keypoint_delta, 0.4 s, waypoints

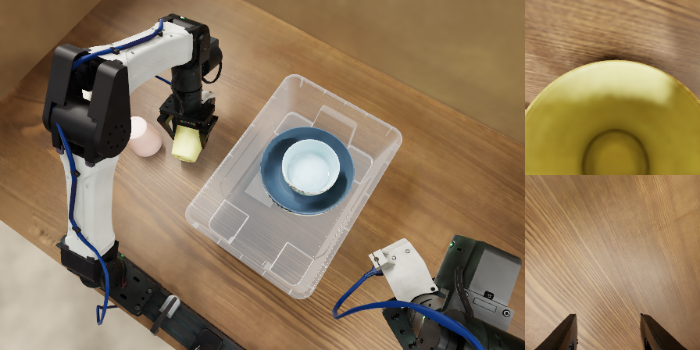R 224 552 -26, 23 97 11, 87 -25 43, 40. L -184 707 326, -15 89 -42, 96 2 -29, 71. Camera 755, -2 95 32, 100 2 0

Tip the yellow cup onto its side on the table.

R500500500496501498504498502 L500514497468496509546500481
